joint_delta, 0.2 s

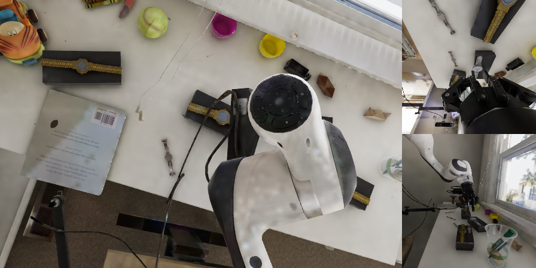R joints 7 -8 2 -130 -35 117 111, 498 -36 89, 6 -51 -86, 99 11 0, 32. Camera 388 282 709, 11 -19 -98, 19 -96 21

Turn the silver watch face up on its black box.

R493379429399621551331499
